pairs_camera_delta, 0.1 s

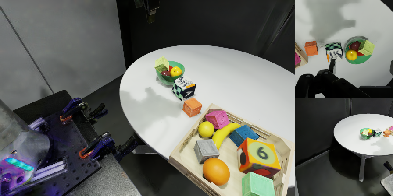R -7 -242 418, 12 50 86, -39 -77 50, 88. Camera 488, -1 -73 -69

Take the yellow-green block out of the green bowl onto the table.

position x=+17 y=-7 z=+42 rotation rx=+0.6 ry=+3.0 rz=+6.2
